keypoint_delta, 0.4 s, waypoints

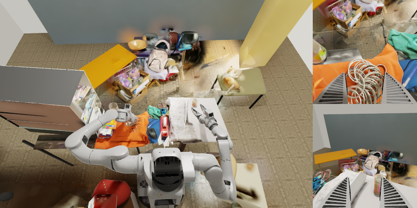R 313 1195 691, -32 37 87, 94 0 34, 71. L -218 1324 662, 7 92 40, 99 -2 -12, 85. Camera 1441, -1 86 52, 100 1 0

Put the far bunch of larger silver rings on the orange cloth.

R500500500496501498504500502 L479504454484501505509496504
